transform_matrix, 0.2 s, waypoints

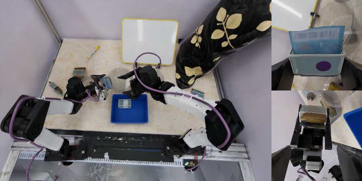R 291 -2 187, 55 63 -55, -56 -22 -80, 84. L 355 101 116, 52 -83 -21, -62 -20 -75, 74. Camera -123 -47 864, 49 -2 -87, -5 -100 0
right matrix: 0.624 -0.557 0.548 0.291 -0.746 -0.217 0.629 -0.002 -0.231 -0.802 -0.551 0.187; gripper: 0.084
left matrix: -0.581 -0.624 0.522 0.355 -0.524 -0.204 -0.827 0.101 0.623 -0.754 -0.209 0.116; gripper: 0.074

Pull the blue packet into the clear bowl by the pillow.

right matrix: 0.651 -0.520 0.553 0.305 -0.726 -0.213 0.654 0.012 -0.222 -0.827 -0.516 0.187
left matrix: -0.699 -0.528 0.483 0.345 -0.459 -0.187 -0.869 0.088 0.549 -0.828 -0.112 0.146; gripper: 0.033
